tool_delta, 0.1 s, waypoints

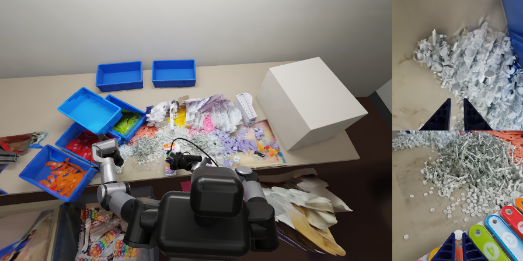R -171 1219 440, -81 51 30, 35 0 94, 10. L -479 1237 430, -8 100 3, -67 -8 74, 16. Camera 1284, 2 88 48, 100 -2 0

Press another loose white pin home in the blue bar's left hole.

R497502503500499499490 L500499508500500500501
